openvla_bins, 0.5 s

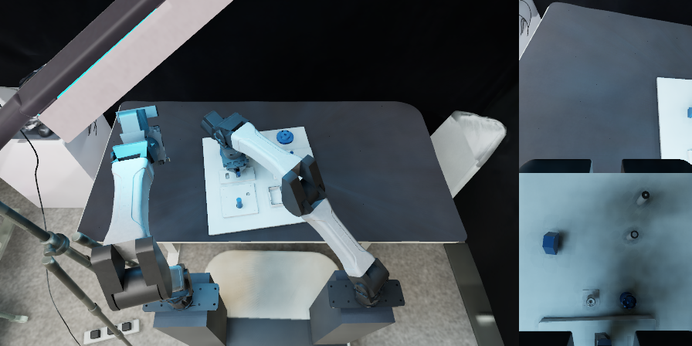R -72 -6 1048, 3 23 97, 98 -17 1, 10. L -285 -37 887, -16 -19 97, 97 -19 12, 0. Camera 917, 0 -55 -84

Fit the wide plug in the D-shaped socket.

129 131 134 130 126 128 0 128 128 128 128 128 128 0
